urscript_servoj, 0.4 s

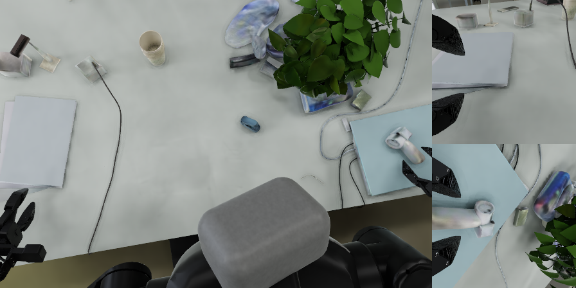R joints 66 -40 -36 -86 -13 -29 23, 192 -592 80, 77 7 -63, 45 -77 46, 61. L joints 36 50 41 -60 -60 -59 2, 277 617 68, 74 -19 -64, -62 16 -77, 60. Camera 156 48 1130, 17 -3 -98, -18 -98 0
servoj([1.1576, -0.6975, -0.6352, -1.5067, -0.2355, -0.5035, 0.4064]) # right
rq_move(88) # right
servoj([0.6356, 0.8733, 0.7174, -1.0444, -1.0476, -1.0239, 0.0303]) # left
rq_move(90) # left

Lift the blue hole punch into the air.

servoj([1.2954, -0.6554, -0.6989, -1.7760, -0.2469, -0.3536, 0.3931]) # right
rq_move(86) # right
rq_move(89) # left
